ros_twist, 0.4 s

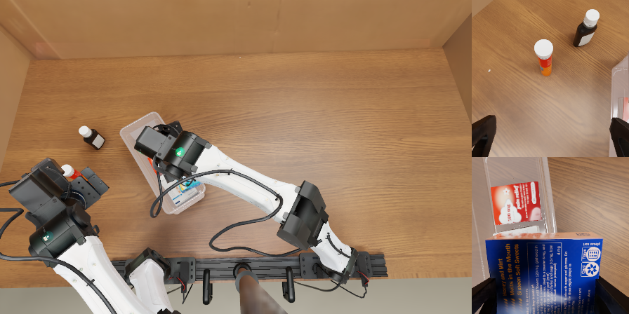R 278 165 170, 31 16 -94, 41 -91 -2, 74. L 192 411 233, 48 41 -78, 65 -76 0, 95. Camera 23 29 900, 34 -1 -94, -3 -100 -1

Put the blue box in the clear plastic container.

right_twist: {linear: {x: -0.019, y: 0.092, z: -0.050}, angular: {x: -0.05, y: -0.01, z: 0.23}}
right_gripper: {position: 0.071}
left_twist: {linear: {x: 0.000, y: 0.000, z: 0.000}, angular: {x: 0.00, y: 0.00, z: 0.00}}
left_gripper: {position: 0.095}
